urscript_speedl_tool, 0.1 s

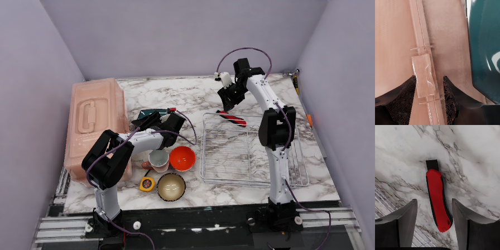R 182 845 661, -41 89 23, 67 12 73, 50. L -225 806 535, -66 28 70, 24 96 -16, 40. Camera 924, -1 84 55, 100 1 0

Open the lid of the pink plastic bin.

speedl(in_tool([0.003, -0.003, 0.030, -0.01, -0.07, -0.21]), a=5) # right
rq_move(113) # right
speedl(in_tool([-0.005, -0.004, 0.013, 0.08, -0.06, 0.10]), a=5) # left
rq_move(140) # left
